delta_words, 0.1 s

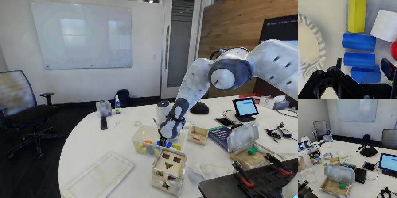R 118 638 824, 10 96 25, -31 27 -91, 75. Camera 679, 1 36 93, 100 -2 0

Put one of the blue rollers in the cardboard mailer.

R left 2 near 1 tipaway 0 close 1
